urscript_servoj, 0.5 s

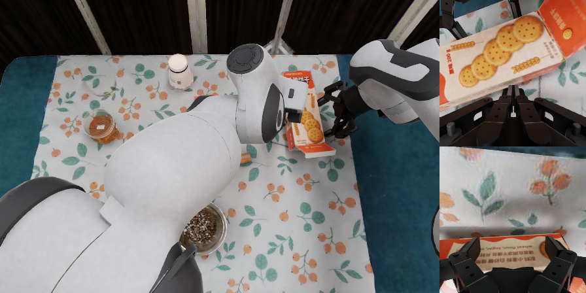R joints -22 40 11 -101 26 128 6, 626 -296 50, -3 48 -88, -99 -12 -3, 85. L joints -32 42 -1 -95 -32 149 53, 607 -180 76, 8 -38 -92, -96 22 -17, 1. Camera 236 -14 844, 36 0 -93, 2 -100 1
servoj([-0.3888, 0.6895, 0.2006, -1.7618, 0.4585, 2.2382, 0.1067]) # right
rq_move(0) # right
servoj([-0.5503, 0.7360, -0.0223, -1.6521, -0.5511, 2.6045, 0.9164]) # left
rq_move(251) # left

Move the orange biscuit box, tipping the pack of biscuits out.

servoj([-0.5276, 0.5775, 0.2887, -1.9403, 0.5403, 2.2523, -0.2509]) # right
servoj([-0.6872, 0.6720, -0.0068, -1.7287, -0.5777, 2.6741, 0.6303]) # left
rq_move(255) # left
